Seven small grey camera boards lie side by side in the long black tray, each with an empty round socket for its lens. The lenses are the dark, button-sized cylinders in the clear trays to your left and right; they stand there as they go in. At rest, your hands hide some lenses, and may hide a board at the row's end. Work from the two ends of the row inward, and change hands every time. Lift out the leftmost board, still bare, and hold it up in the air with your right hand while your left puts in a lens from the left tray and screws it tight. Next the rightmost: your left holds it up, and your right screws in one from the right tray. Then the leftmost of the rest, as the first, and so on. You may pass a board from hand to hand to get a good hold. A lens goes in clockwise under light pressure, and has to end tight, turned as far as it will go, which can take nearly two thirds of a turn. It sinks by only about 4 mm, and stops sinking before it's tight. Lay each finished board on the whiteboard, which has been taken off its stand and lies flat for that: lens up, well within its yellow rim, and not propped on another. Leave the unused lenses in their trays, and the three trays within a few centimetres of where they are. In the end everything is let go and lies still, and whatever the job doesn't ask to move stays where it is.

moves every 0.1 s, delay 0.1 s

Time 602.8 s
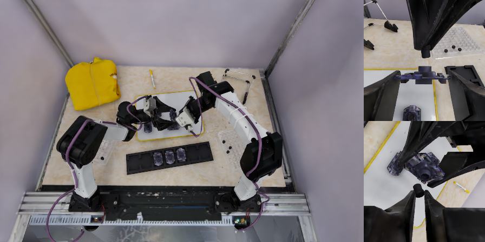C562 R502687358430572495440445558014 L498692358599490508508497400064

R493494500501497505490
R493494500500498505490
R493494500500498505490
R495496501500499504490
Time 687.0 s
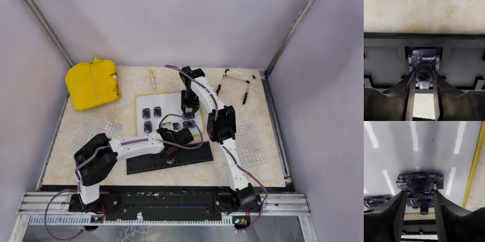C562 R515728381494600501600506497039 L490728325495595532598499518022

R499497500 L500500500500500500479
R499497500
R499497500
R500497500
R500497500
R499493500501500501500 L501496500501500499490
R499489500502500502500 L501492501
R499481501504500502500 L503483502503500496490
R499472502506500503500 L504474503504500493490
R498463501507499504500 L506465504506500491490
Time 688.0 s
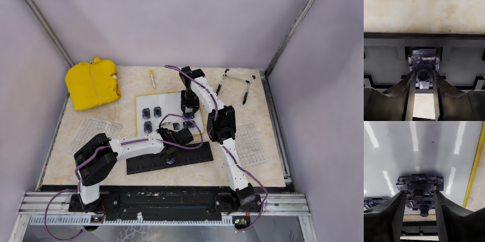C562 R514728382494600502600506497039 L490728325495595532598499518022

R498454502510499505500 L507457505507500489490
R494454500513496508540 L508458506507500489490
R491460496515493510540 L506462505506500490490
R485467493518488514535 L499469510504501489490
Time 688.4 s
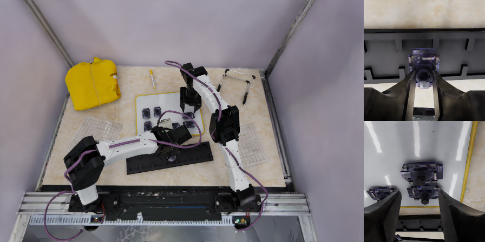C562 R515720381491599508600509498065 L492719326503593536598489518022

R477472494523484518510 L493472515503503487490
R469474493528478523506 L484471525502507481490
R462472493533475527500 L478468536502510476490
R456469494538471531500 L475463544502514470490
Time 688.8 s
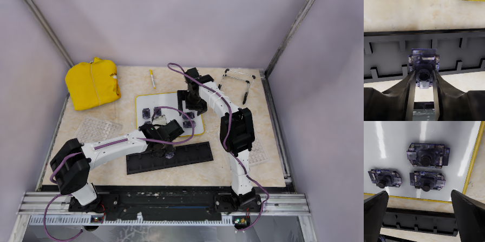C562 R513717374478596520597520511087 L488714329513592536596479518022

R452465496542469533500 L477459547503518466490
R450462496544467535500 L480458546504521464490
R448459494546465536500 L481458543505523464490
R449458491547464537500 L486461536506524466490
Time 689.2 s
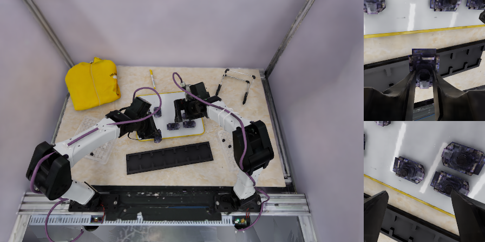C562 R505714367448578536583536542087 L474706345539586533587454516022

R450455488547464537500 L489462530507523468490
R452453485547464536500 L499467522508521474490
R454450483547465536500 L504470518508517479490
R458450481545467534500 L509472512509514485490
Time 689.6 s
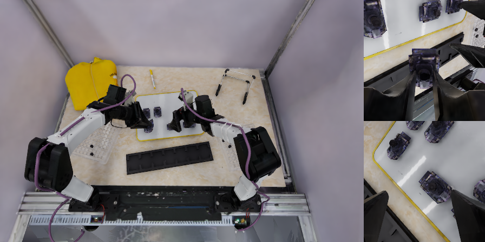C562 R495711363419545538556537574087 L467702353562574526575434508022

R462456479542468531500 L509474509509510489490
R469466477536472526500 L508478509508507492490
R475472475531475523500 L505481510508505494490
R482475476525480518500 L504482511508504495490
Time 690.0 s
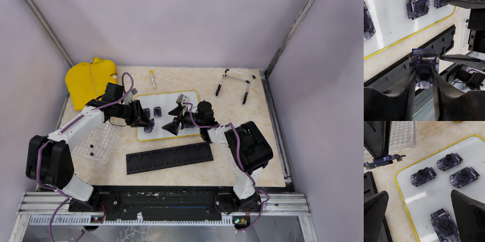C562 R485704361404511525527519594087 L468700353569569522570429503022

R487478479519485514500 L504482511508504495490
R492482482513489509500 L504484510507503495490
R495487485508493506500 L502490507505502497490
R497493488504495504500 L501496503
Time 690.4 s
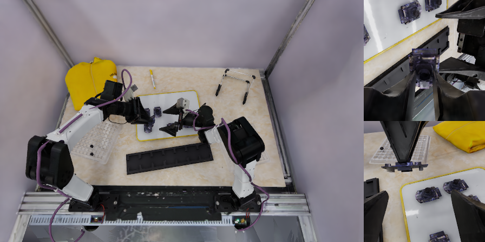C562 R481699358401496514514504599087 L469696355572565524567426497022

R497498490502496502500
R497501490500496501500
R497503491499497500500
R498503492
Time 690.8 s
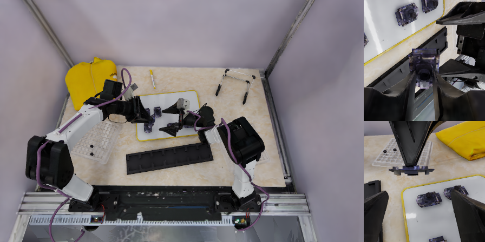C562 R481697356401493511511501599087 L469695356573564525567426495022

R499503494
R500503497
hold
hold
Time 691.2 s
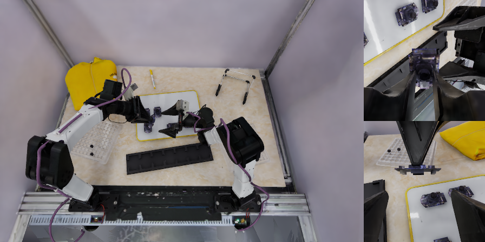C562 R480697355401493509509502600087 L469695356573564525567426495022

hold
R494500500500500501500
R487499501
R476497501501501502500
R467493505502502503500
R467489510503504504500
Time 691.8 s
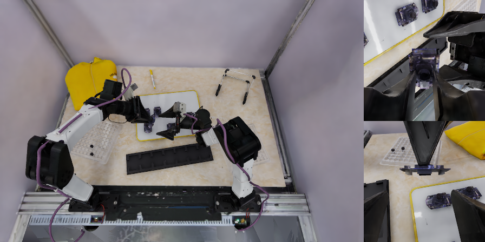C562 R476699352400493507506504600087 L469695356573564525567426495022

R472488513503505504500
R485490514502506503500
R493490513502505502500
R496488512503504502500
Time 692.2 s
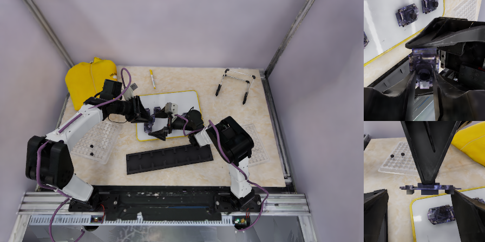C562 R469699352401492507507503600087 L469695356573564525567426495022

R496488511503503502500
R496488510503503502500
R496488510503503502500
R497488509503503502500 L500501498
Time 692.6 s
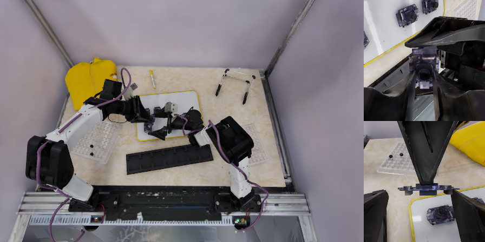C562 R468699353401492508508504600087 L469695357573564525567426495022

R498489507504502502500 L501502497
R499492504503501502500 L500502496
R501498500 L500502497
R501500498 L500502497
